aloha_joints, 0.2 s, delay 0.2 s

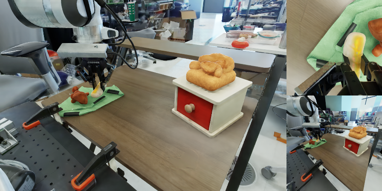R joints -1 31 15 -129 -18 157 -11, 502 153 38, -3 2 -100, -63 77 3, 24. Camera 233 -353 325, 60 62 -51, 69 -72 -5
[-0.012, 0.535, 0.255, -2.254, -0.310, 2.742, -0.187, 0.27]

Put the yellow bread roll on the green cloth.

[0.039, 0.560, 0.200, -2.270, -0.355, 2.808, -0.129, 0.00]
